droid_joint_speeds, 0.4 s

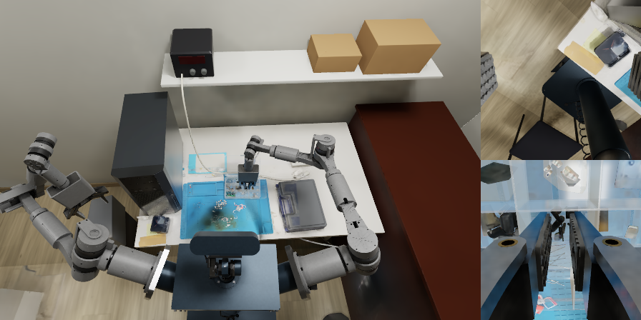R joints -14 85 16 -63 78 79 68, 435 -77 24, 0 0 -100, 0 -100 0, 13. L joints 29 29 77 114 -137 -143 48, 199 502 325, -4 -3 -100, 68 -73 0, 81. Camera -134 -25 1243, 51 -1 -86, 0 -100 2

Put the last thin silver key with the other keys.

[0.15, -0.03, 0.05, -0.12, 0.08, 0.13, -0.05, 0.84, 0.00, 0.00, 0.00, 0.00, 0.00, 0.00, 0.00, 0.00]
